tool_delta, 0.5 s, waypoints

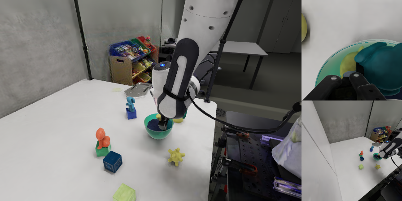R 78 496 603, 11 97 22, -34 24 -91, 48. Camera 571, 0 50 86, 100 0 0

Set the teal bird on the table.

R506491463500500500460
